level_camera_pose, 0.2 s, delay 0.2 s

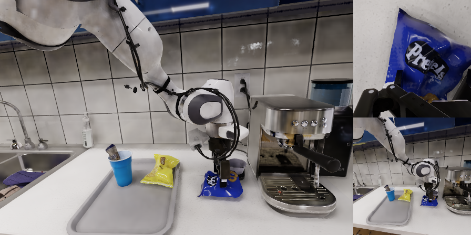R 126 376 533, -1 100 -3, 0 3 100, 87. Camera 414, -2 25 97, 100 7 0
R532594383499600497500503600087

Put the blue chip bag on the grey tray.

R527593378496600496443501582087
